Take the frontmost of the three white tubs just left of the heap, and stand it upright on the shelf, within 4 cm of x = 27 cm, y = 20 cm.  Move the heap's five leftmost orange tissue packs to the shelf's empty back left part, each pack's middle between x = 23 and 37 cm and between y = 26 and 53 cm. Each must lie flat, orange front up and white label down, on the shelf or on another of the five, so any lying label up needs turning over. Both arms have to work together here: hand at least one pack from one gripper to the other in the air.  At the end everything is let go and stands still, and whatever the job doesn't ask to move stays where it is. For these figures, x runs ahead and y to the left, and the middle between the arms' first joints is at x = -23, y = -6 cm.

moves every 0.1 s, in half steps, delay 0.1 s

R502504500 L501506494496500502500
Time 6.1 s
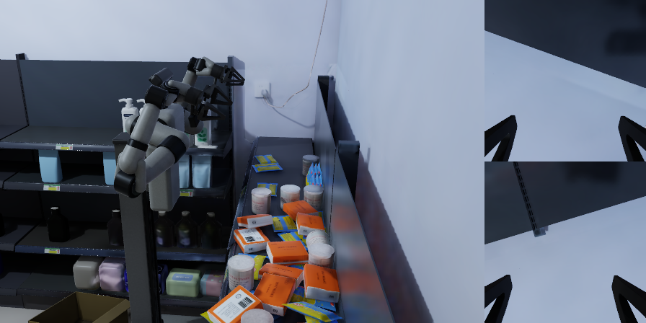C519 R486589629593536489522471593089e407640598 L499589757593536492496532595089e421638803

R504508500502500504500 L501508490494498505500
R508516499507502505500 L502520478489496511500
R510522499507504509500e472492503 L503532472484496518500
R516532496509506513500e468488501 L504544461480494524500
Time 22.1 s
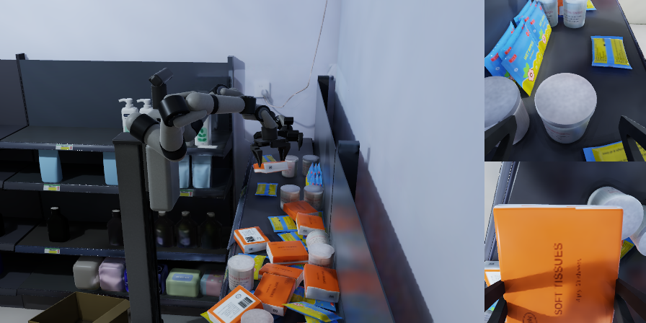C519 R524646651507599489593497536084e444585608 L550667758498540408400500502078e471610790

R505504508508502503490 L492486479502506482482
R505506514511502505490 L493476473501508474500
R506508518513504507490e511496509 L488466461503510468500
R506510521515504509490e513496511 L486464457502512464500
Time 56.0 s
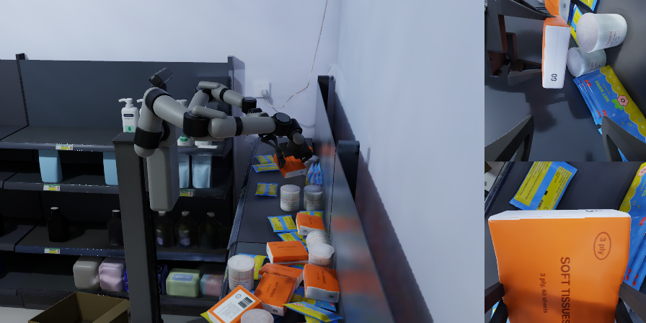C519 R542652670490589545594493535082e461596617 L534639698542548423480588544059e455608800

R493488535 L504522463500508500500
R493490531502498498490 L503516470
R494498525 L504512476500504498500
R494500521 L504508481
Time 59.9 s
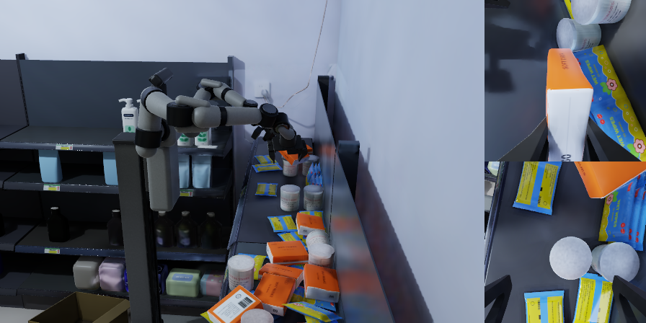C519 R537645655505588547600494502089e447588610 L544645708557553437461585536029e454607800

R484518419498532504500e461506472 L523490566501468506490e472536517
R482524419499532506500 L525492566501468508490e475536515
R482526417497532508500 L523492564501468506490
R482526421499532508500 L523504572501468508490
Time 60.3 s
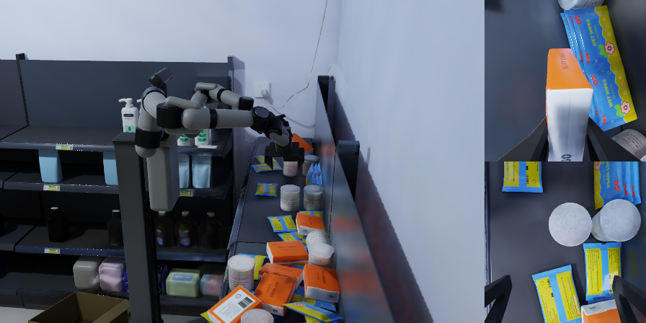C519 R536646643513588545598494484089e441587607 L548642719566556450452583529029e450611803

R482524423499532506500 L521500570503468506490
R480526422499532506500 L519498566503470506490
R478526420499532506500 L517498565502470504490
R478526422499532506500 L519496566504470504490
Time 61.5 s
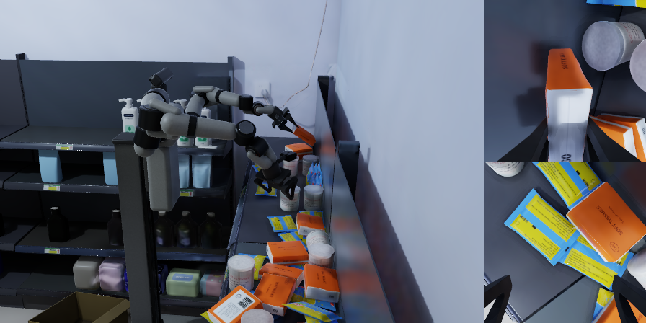C519 R528656602532590529569499428089e428588601 L559644762578562504438578496029e447616804

R478526420499532508500 L511508571506472495490
R478524424501532506500 L511506571505472493490
R478520424500532504500 L511504569505474491490
R478522420499532506500 L509508571503474490490
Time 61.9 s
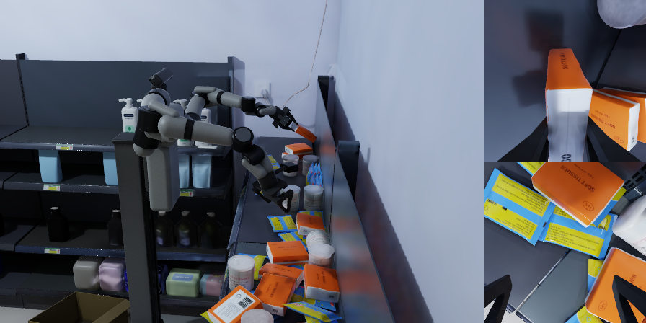C519 R526660591535591523555500416089e428589601 L560646774578560518441580487029e448616804

R478522422499532506500 L507508572503474490490
R478522424501532506500 L505510572503474492490
R479522428500532504500e503520488 L504518562503478492490
R479522428500530504500e503522488 L503524554501480492490
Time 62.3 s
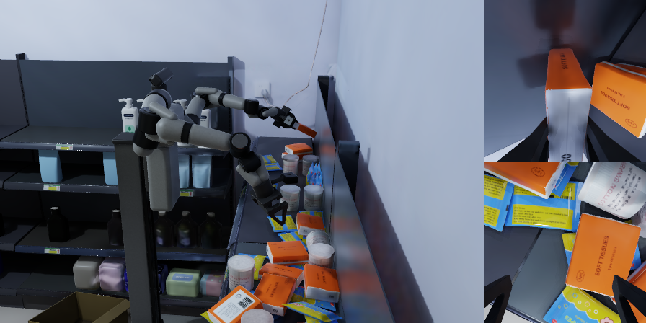C519 R524662576537592513535499406089e428591600 L562647788577554533450584479029e448617804

R477526456501518506500 L501520532502488496490e510488499
R481540468503514508500 L502524516502494498490e510484499
R493538471500512504500 L504516504
R495540472500512504500 L508508501503500494490
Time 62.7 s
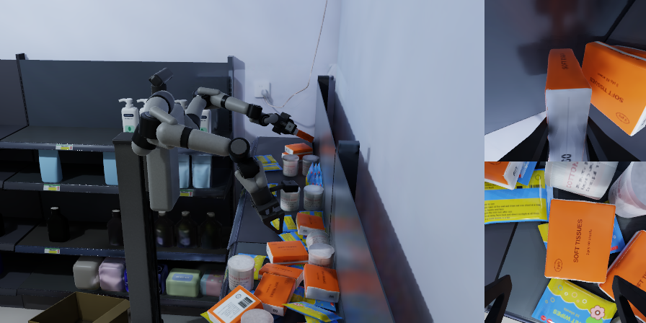C519 R522666567538592507522499402089e430594599 L561655795574553540453585475029e450617803

R498534484502508504500 L505518506
R496526484502506504500 L500524504500498500490
R492522483500506504500 L502518502e510486497
R492520485500506502500 L504510502e510480497
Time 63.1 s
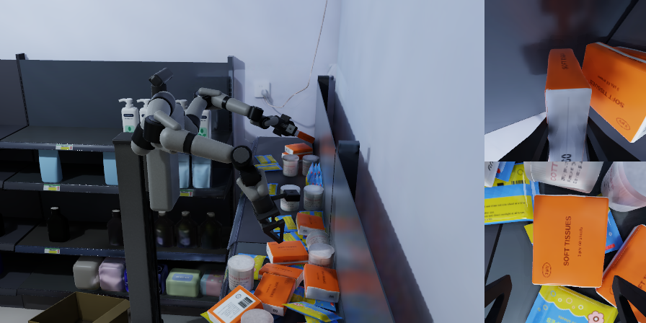C519 R523670566537592507519500402089e433597599 L561659796574553541454585475029e451618803

R492518485500506502500 L504504500
R492516485500506502500 L509490493501502494490
R494516484 L506500495
R495516488502504502500 L506502497
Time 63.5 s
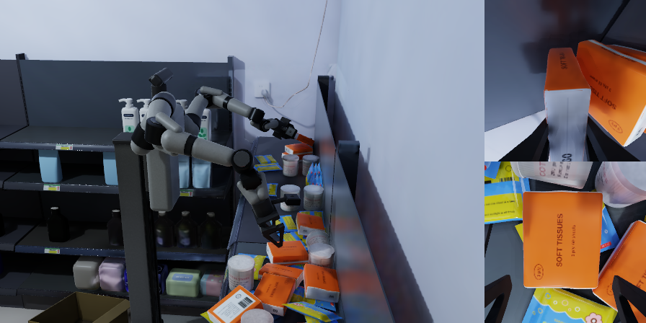C519 R524673564537593505516499401089e434598599 L562661796574552542455585475028e452616803

R491514489 L502504502e504490498
R491510491 Le504490500
R491506493 L502494500
R491504493 L503492494
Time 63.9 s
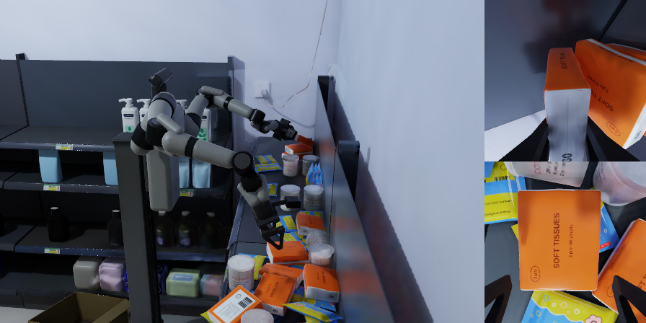C519 R524674563537593505515500401089e434599599 L561663798574552543454585475028e453615803

R491506493 L503492494
R491506493 L503492494
R493504493 L502494496
R496502498 L502496498
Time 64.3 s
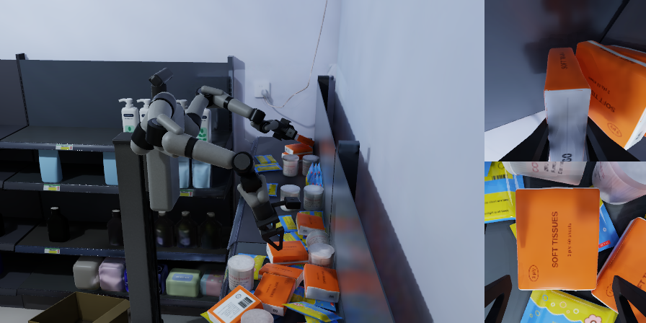C519 R523674563537593505514500401089e434599599 L562663797574552542455585475028e453615803

hold
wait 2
R501506506498500498500
R501510508495500494500
R501512508493498493500
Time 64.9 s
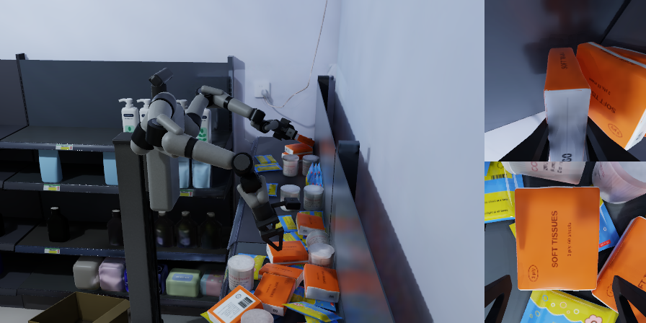C519 R523675563538592505514499401089e434599598 L562662797574552542455585475028e453615802

R497516508491498493500
R500518504494500497500
R504522502
R510526499
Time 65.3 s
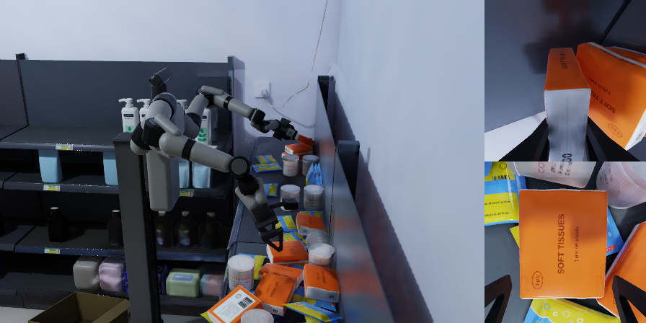C519 R524677565541591502515495401089e432599598 L562662797574552542455585475028e453615802

R512530501
R514528501 L500502500500500500527
R516526498 L500504500500500500527e504490498
R514528501 L500508500500500500540e506492497
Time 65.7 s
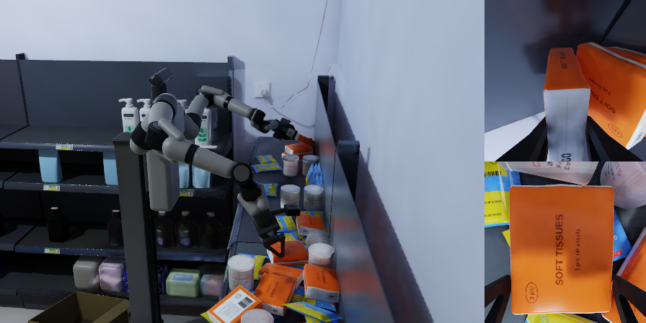C519 R525682565541591502515496401089e435602598 L562662797575552542455586475040e453615802

R512530503 L500508502500498500540
R508522501 L498512500500500500531
R504514502 L498514502500500500514
R502508502500500500460 L492510501
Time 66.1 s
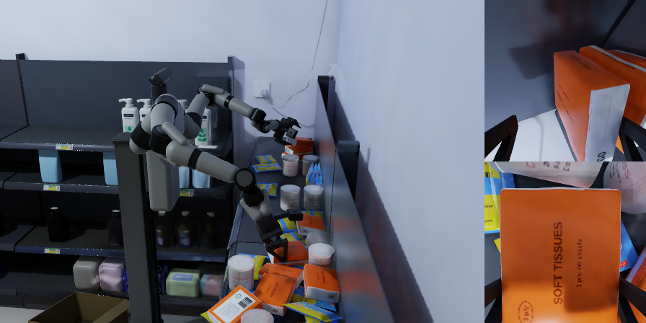C519 R527686565541591502515496401089e437605598 L562662796575551542456586475089e453614802

R502506502500500500460 L486506499
R502506502500500500460 L477494492
R500506502500500500460 L469486491
R500488502500500500460 L473472491
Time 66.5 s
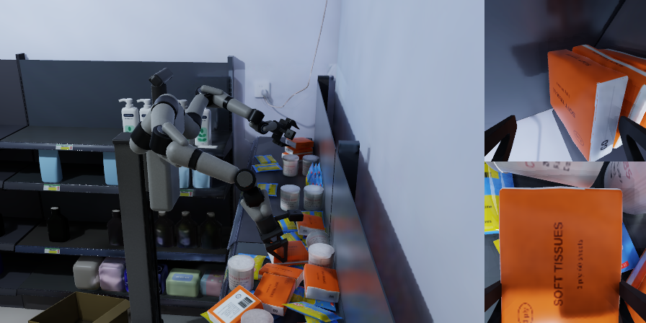C519 R528686565541591502515496401084e437605598 L559662794575551541455586475089e452614803

R500470500 L477462494
R500440498 L482454498
R502416500 L486446499
R504412496 L492446503
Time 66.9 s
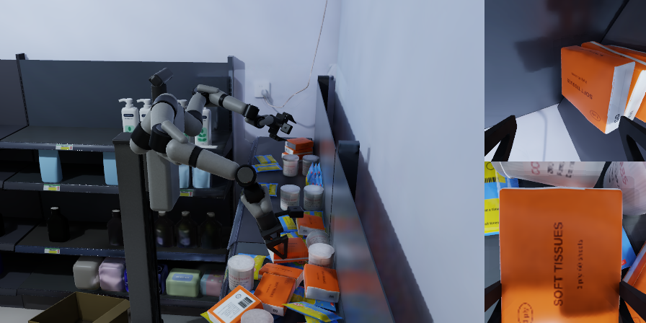C519 R528682565540591503515496401084e437603598 L556654792575551541455586475089e448614805

R501420494e482476498 L494454503
R500452498e485490495 L494480503
R500480498 L496498502
R490508497 L496510504
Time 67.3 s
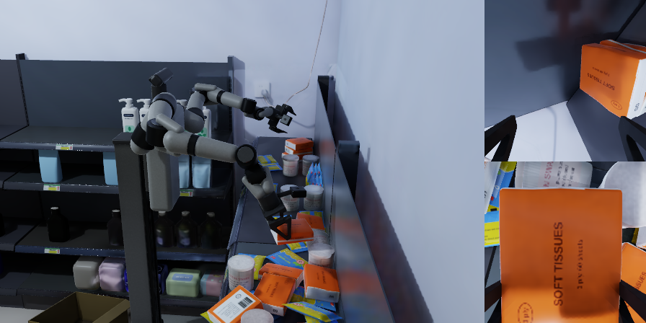C519 R530668565543590502515495401084e434599598 L555645792576551541456586476089e447613805

R492504499 L496510504
R496496498 L496510504
R496496498 L496510504
R496496498 L496508504
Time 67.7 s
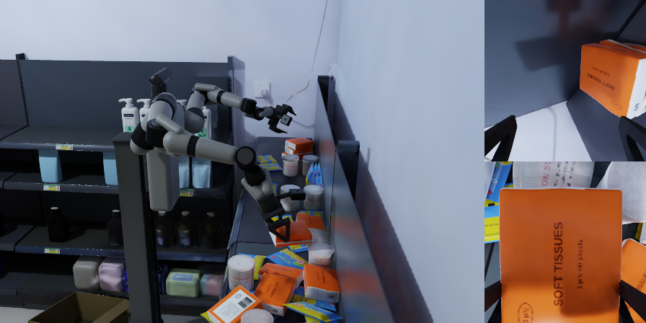C519 R528669565542591502515496401084e434599598 L555646792576551541456586475089e447613805

R498498498 L496504502
hold
hold
hold
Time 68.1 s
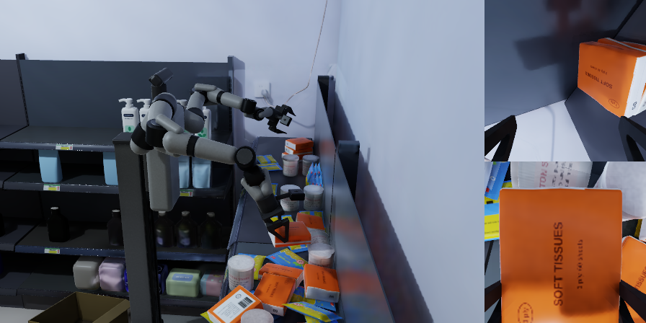C519 R528669565542591502515495401084e434599598 L555646792575551542455586475089e446613806

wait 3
R501498506500496498490 L503500494500502502470
R501498512500494498490 L505498485500504504470
R503496526502488498490 L509496469501508508482
R508492535504482496490 L514490456501512510500
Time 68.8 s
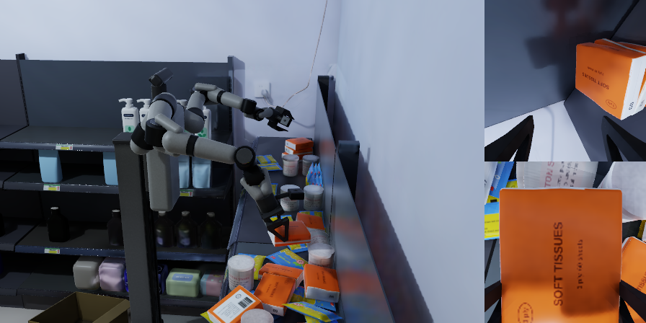C519 R528669567542591503517496402084e433598598 L555647791574553541453585476058e447612805

R509490547505476493490 L520482442501518512500
R507490552505472491490 L524478435501520514500
R506492558505470491490 L523480429499522514500
R506490558505470493490 L521480430499522512500e522464478
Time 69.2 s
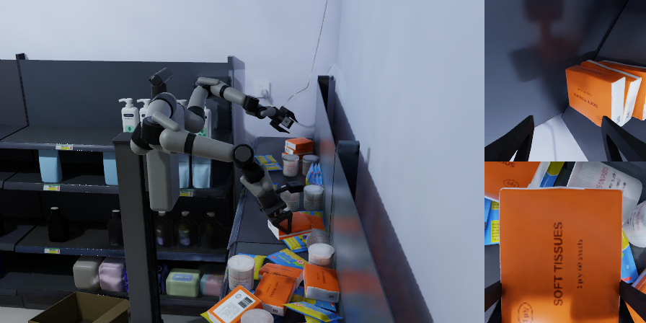C519 R530668577544589515534499406084e431597598 L558647780572561533442579482059e452604802

R506490560505470493490 L517482428497522512500e516474482
R508488559505470491490 L515486428497524512500
R508490561505468491490 L507500429495526513500
R506492560505468493490 L503496429495526511500
